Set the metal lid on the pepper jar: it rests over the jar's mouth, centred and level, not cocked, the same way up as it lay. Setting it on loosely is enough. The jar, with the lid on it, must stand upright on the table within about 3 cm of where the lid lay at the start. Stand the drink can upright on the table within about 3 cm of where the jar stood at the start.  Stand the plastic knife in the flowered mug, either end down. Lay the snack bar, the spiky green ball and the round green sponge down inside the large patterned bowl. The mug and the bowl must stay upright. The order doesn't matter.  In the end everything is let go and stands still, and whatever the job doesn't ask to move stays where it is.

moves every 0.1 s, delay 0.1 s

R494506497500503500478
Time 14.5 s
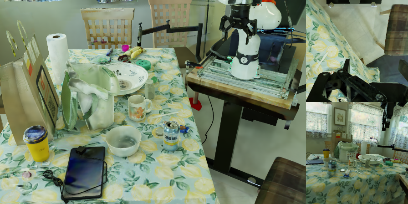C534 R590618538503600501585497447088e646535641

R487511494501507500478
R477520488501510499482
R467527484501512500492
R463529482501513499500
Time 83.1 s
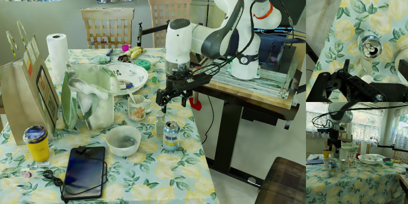C534 R522664478500600500413500451088e599563564

R496505495
R496505495
R497504496
R498503497
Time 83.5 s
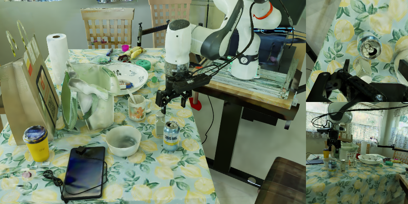C534 R521664477500600500414500449088e598564563

R499501498
hold
R502499499
R502499500
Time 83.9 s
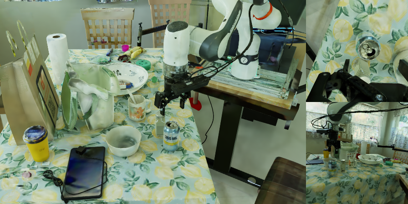C534 R520665476500600501414501449088e597565562

R502499500
R502499500
hold
hold
hold
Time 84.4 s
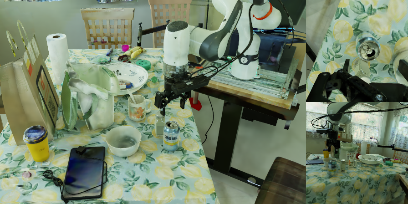C534 R521665476501600500414501449088e597565562

hold
R501508501
R501516501
R500529501
R500540500
R498544499
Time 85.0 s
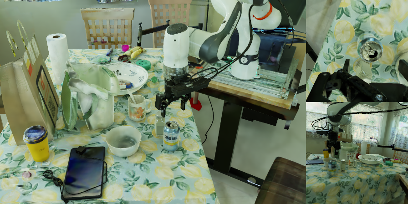C534 R522668477502600501414502449088e597566562

R497542497
R496531497
R496525497
R496520497
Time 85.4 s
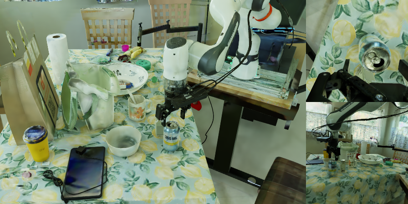C534 R522679477503600502414503449088e596571559

R496518496
R496514497
R496513497
R496512497
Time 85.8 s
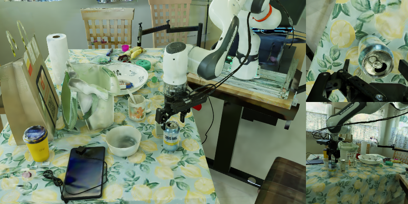C534 R522684477503600502414503449088e595572558

R497513497
R497512496
R497513497
R496513497
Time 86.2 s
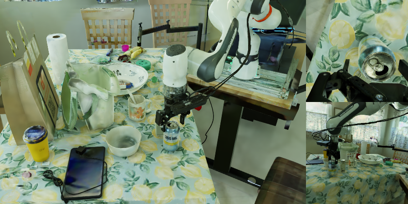C534 R522686477503600502414503449088e595573558

R496510497
R496508497
R496505496
R496504496
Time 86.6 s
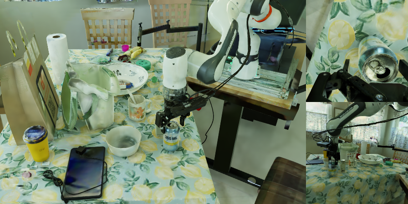C534 R522688477503600502414503449088e595574558

R496504496498500502460
R497504498498500501460
R499504499499500501460
R500502500500500500460
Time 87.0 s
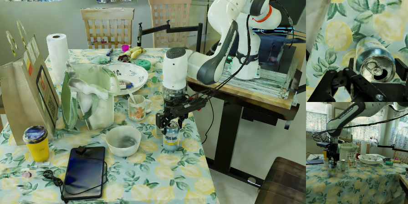C534 R521688476501600500414501449070e594575557

R501501501500500500460
R501502501500500500460
R501502501500500500460
R501502501500500500460
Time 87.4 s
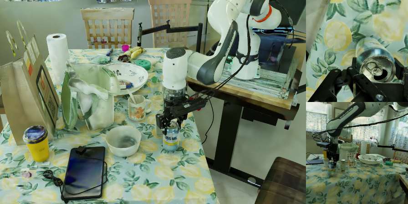C534 R521688476501600500414501449065e594574558

R501502501
R501502501
R501502501
R501501501
R501501501
R501501501
R501501501
R501501501
R501501501
R501501501
R501501501
R501501501
R501501501
R501501501
R501501501
R501501501
R501501501
R501493501
R501485501
R501465502
R501446502
R501428507
R503417514
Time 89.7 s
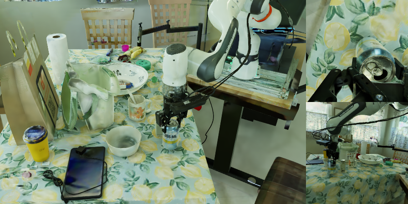C534 R520683474500600498414499449065e595572559

R503420529503500499490
R503427542504499499490
R503445553504499499490
R503460559504500499490
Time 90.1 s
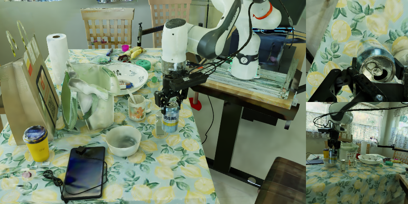C534 R519662478500600496414499449065e598562565

R504469562504500499490
R505477551504500500490
R504481550504500500490
R502483550
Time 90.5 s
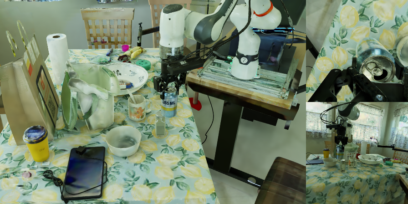C534 R518655492502600498414501449065e601553573

R499485554
R498486546
R497487547
R496489548
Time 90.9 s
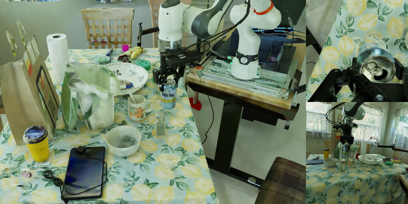C534 R518654505502600500414502449065e603548579

R494491552
R495492545
R494494545
R493497546
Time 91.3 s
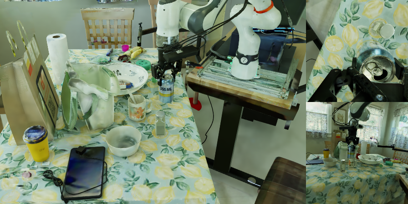C534 R516655517502600500414502449065e604544585

R491500549
R492498542
R490500542
R489502542
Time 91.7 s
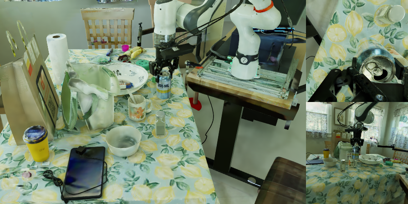C534 R514658529502600500414502449065e604542589

R487506545
R489504538
R488506537
R487507536
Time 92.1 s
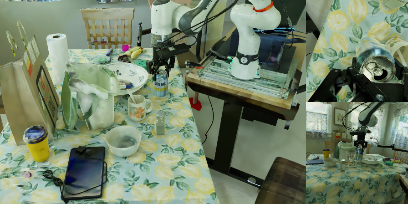C534 R510662540502600500414502449065e603542591

R485510538
R483514540
R482517540
R483516533
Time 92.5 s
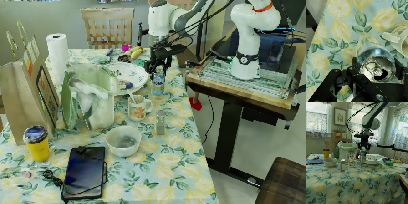C534 R507667552501600501414501449065e601542593

R482519531
R481521531
R484514522
R484515521
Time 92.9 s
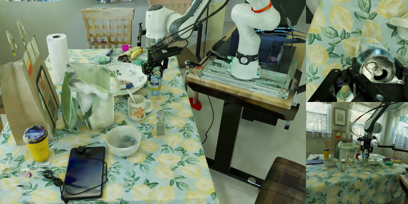C534 R504674561501600500414501449065e598544593

R484514519
R486509514
R487511513
R488510511
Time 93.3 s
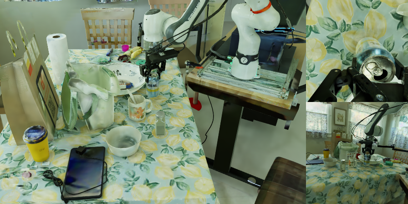C534 R502680567501600501414502449065e594546592

R489508508
R490508505
R490507503
R491505500
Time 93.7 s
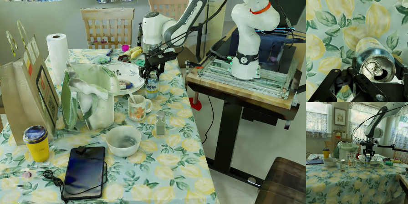C534 R501684570501600501414502449065e592548591

R491503499
R491502499
R491502498
R491502498
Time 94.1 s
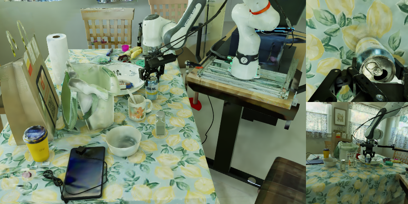C534 R500687571501600501414502449065e591549590

R491502498
R491502498
R491500498
R491500498
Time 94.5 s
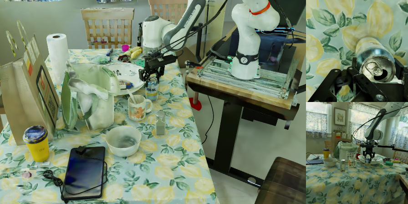C534 R501688571501600501414502449065e590550590

R491500498
R491500498
R492500498500500500514
R493500498500500500507
R496500499500500500507
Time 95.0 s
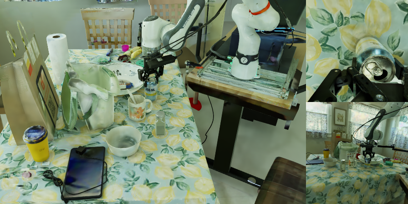C534 R499688571501600500414501449068e589550590

hold
R500497500
R501496500
R502496500
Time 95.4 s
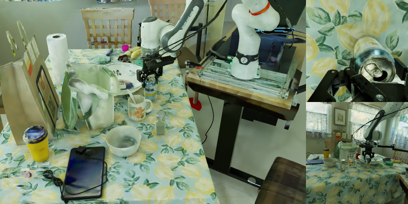C534 R498689570501600501414501449072e588551589

R503497500
R503497501
R503497501
R503497501499500499516
R503497500499500499516
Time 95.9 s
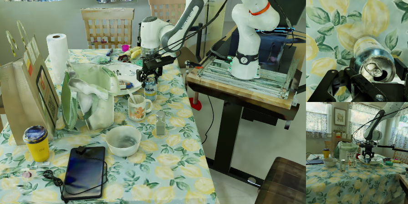C534 R497689570500600501414501449073e588551589

R503497500500500499513
R504498500
R504499500
R503500500
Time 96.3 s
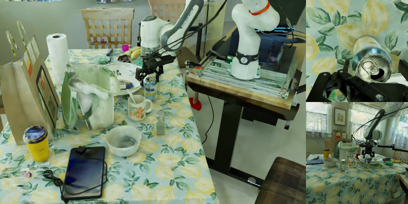C534 R498688570501600500414501449088e589551589

R502501501
hold
hold
hold
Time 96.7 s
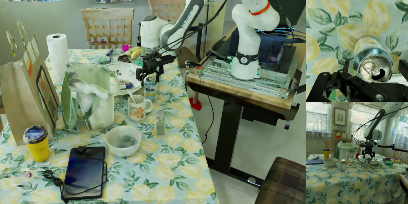C534 R498688570501600500414501449088e589551589

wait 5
R500490500
R500480500500499501500
R501468501500498501500
R504460504501496501500
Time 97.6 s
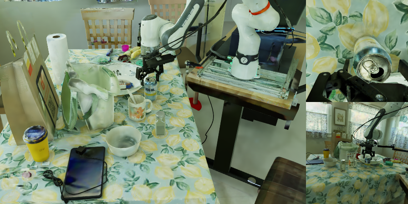C534 R498686570501600500415501448088e590549590

R510461511502493501500
R515465518503490502500
R523476528504486502500
R528484536505482503500
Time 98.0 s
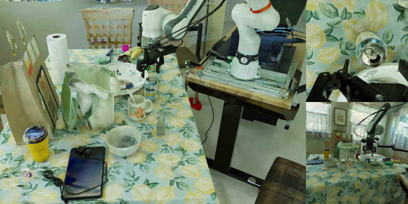C534 R499675573499600503419500441088e596544595

R526491533504484503500
R523497534503482505476
R521500536503480507476
R516502529502483506480
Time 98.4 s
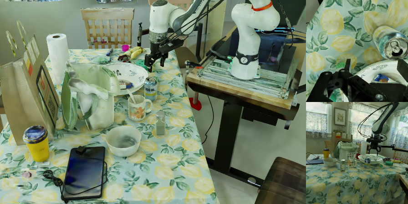C534 R506672583496600508430503428079e602539602

R514505532502482507490
R511507535502479509500
R506506527502484508500
R505509531502483508500
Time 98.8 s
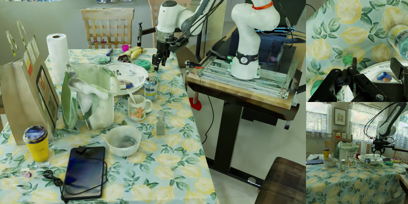C534 R511675593489599511445503417064e606536607

R502510533502480509500
R499512536502478510500
R499513537502479510500
R497510528501484508500
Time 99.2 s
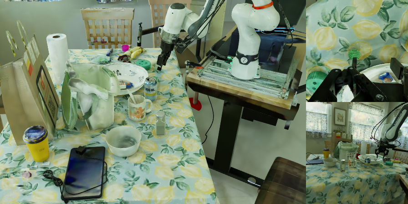C534 R514678602479597510461502408064e607536610

R495509523501486508500
R492508520502487508500
R491509520502487508500
R491509520502488507500
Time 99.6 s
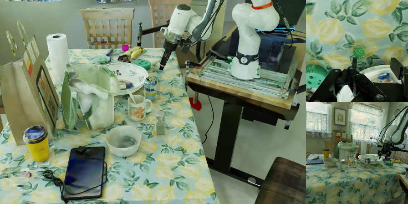C534 R515681608472596507475500403064e606536611

R490508519502489507500
R490507516502490506500
R491505512501492505500
R491505511501492505500
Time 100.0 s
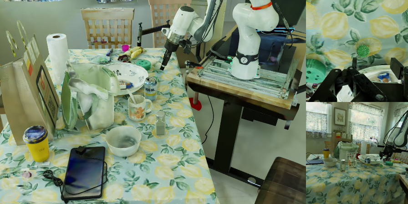C534 R515683612467594505485500401064e603537611

R491505511501490506500
R491505511501490507500
R492505511501490506500
R492504509501492505500
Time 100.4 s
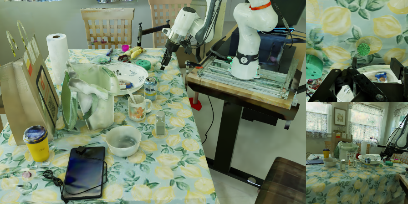C534 R514683613463593502494500400064e600538612

R492503508501493505500
R491502507501495504500
R492502506501497503500
R492502507501498502500
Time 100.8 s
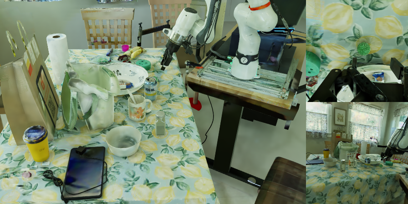C534 R514684613460592500500500400064e599539612

R492501507
R492501507
R492501506
R493502504
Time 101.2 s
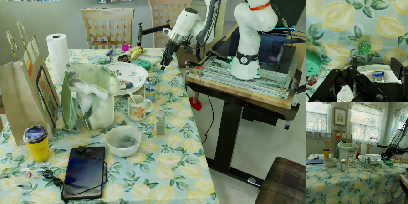C534 R514684614459591500501500400064e598539612

R494502502
R496501500
R498500499
hold
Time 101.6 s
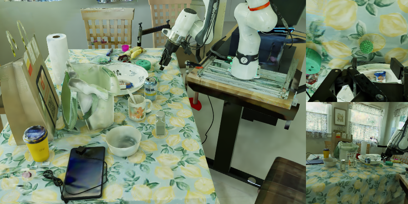C534 R512685615458591500501501400064e596540612

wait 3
R498507501
R495515502
R490526503
R485536504
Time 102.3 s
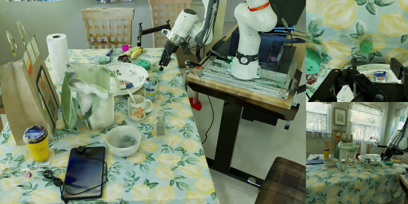C534 R512686615458591500502501400064e594541611

R483540503
R482540502
R485531501
R486526500
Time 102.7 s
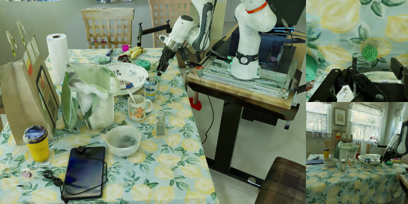C534 R509695616459591500503501400064e584548609

R487520500
R488517500499503501500
R491512500499503501500
R492511501499503501500
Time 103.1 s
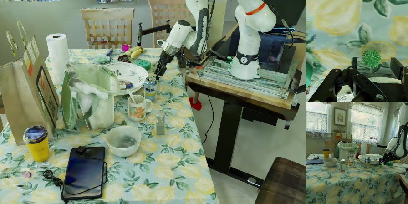C534 R506701616459591500504502400064e578553607

R493510500499503501500e491509502
R493510501499503501500e491509503
R494508501
R494508502
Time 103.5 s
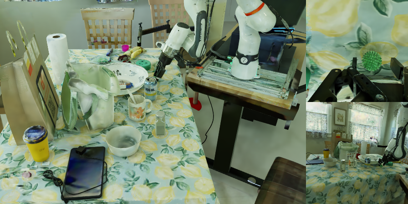C534 R504704615459591500502500400064e576556607

R494508503
R495506503
R496505502
R497503502
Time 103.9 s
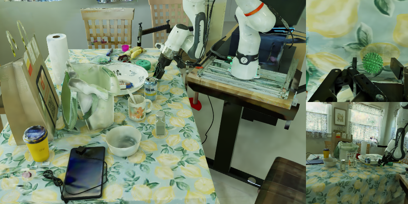C534 R504705616458591499502500400064e574558607

R498502502
R498501502500501500460
R498501502500501500460
R499500502500501500460
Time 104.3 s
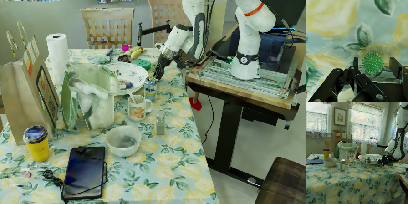C534 R503706616458591499502500400055e574558607

R499500502500500500460
R500500501500500500460
R501501501500500500469
R501501501500500500469
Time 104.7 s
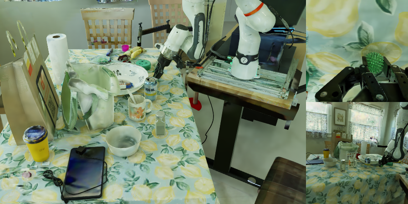C534 R503706616458591499501500400031e573558607

R501501501500500500469
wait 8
R503492501
R505484501
R508468500501502502490
R511452499501503503490
R503440492500506507490
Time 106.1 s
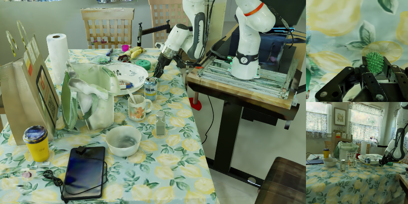C534 R503704617457590500500500400031e575557607

R496434482500508509490
R485443475500508510490
R478454470500508509490
R482470475499506506490
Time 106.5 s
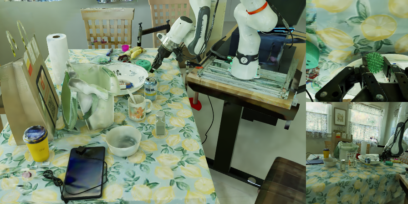C534 R498688615447585505493501400031e584549602

R476487479500506504490
R469499482500506503490
R470503487500505502490
R467514486500504502490
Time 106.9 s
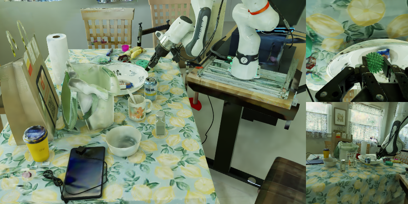C534 R492684610443582508488501401031e586550596

R467522485499505501490
R473520485499504500490
R474522485498504500490
R477521487498504500490
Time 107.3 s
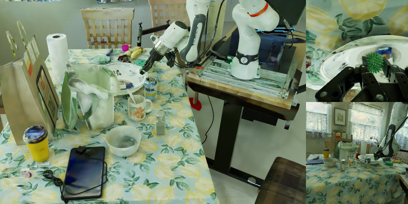C534 R485689608442581510485502401031e581556591

R479519489498503500490
R481517491498503500490
R484514492497503500490
R486511492497503500490
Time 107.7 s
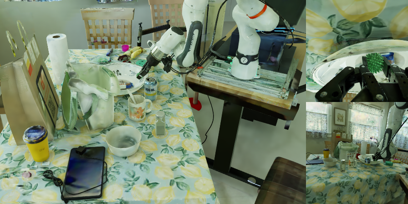C534 R481696608442581512484503401031e576562588

R488508491497502500490
R489504491497502500490
R490503490497502500490
R491503490497502500490
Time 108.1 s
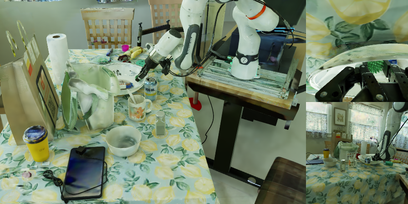C534 R479700608443581512483503401031e574566588

R491504490497502500490
R492503490497502500490
R493501491497502501523
R493498491497502501523
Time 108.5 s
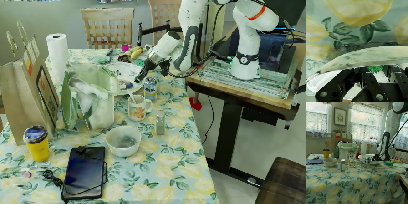C534 R478701608443581512483503401031e572568588

R494498491497501501523
R495497490497501501515
R495496490497501501505
R496497491
